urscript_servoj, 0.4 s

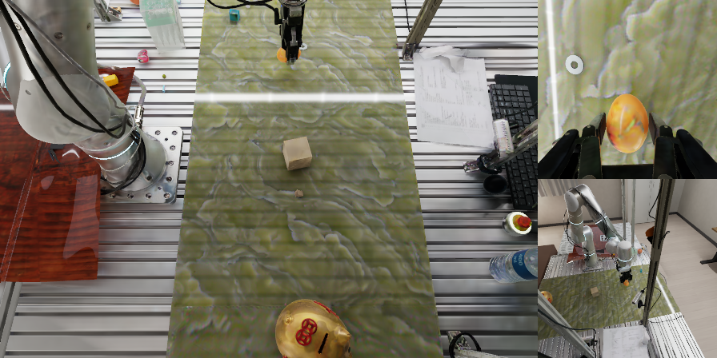R joints 29 -25 20 125 -14 58 52, 403 316 63, 0 0 -100, 13 -99 0, 47. Camera 355 -355 830, -1 36 -93, 100 1 0
servoj([0.5032, -0.4371, 0.3534, 2.1781, -0.2473, 1.0071, 0.9067])
rq_move(129)

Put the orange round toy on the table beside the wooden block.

servoj([0.2844, -0.3465, 0.3442, 2.3387, -0.2097, 1.0764, 0.5832])
rq_move(237)
